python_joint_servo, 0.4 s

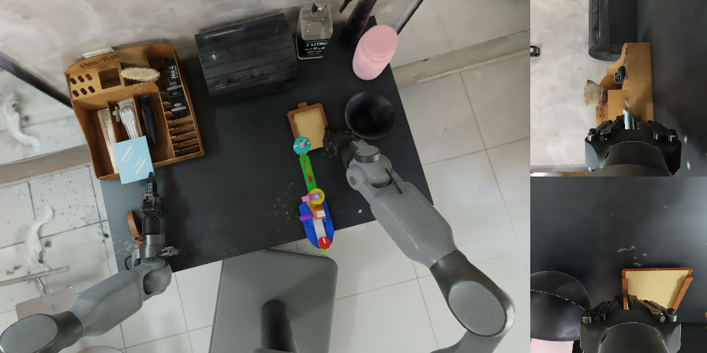R joints 46 70 -102 70 -46 28 -16, 732 -40 26, 54 24 -81, -41 91 0, 10. L joints 119 18 -32 -115 -32 32 -67, 507 454 57, 98 19 -8, -7 -2 -100, 15. Camera 421 114 1150, 12 1 -99, 14 -99 1
right.servo_j([0.798, 1.219, -1.780, 1.220, -0.811, 0.482, -0.285])
right.gripper.move(0.010)
left.servo_j([2.072, 0.320, -0.560, -2.004, -0.555, 0.553, -1.166])
left.gripper.move(0.015)

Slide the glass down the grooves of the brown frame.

right.gripper.move(0.000)
left.servo_j([2.077, 0.322, -0.564, -2.005, -0.558, 0.555, -1.169])
left.gripper.move(0.000)
